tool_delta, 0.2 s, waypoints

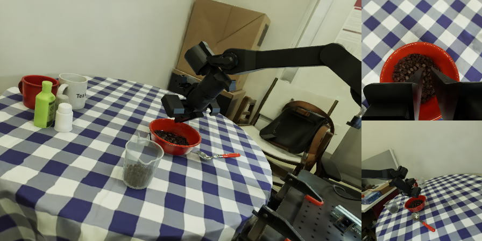R 72 251 599, -28 88 38, 79 -1 61, 13. Camera 338, 12 38 92, 96 -29 0

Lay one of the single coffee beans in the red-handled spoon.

R500499504500500500502
